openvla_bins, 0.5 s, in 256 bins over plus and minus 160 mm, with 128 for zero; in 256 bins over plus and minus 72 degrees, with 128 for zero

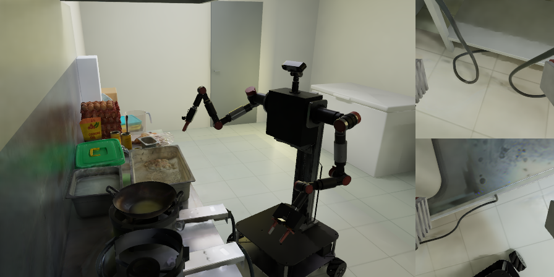R -161 -66 2181, -43 90 12, 4 -11 99, 70. L 341 486 1566, -61 77 -18, -58 -28 77, 70. Base. Head 0 34. Camera 901, 0 -94 -34

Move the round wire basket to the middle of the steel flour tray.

128 128 128 128 128 128 255 128 128 128 128 128 128 255 145 136 133 128 128
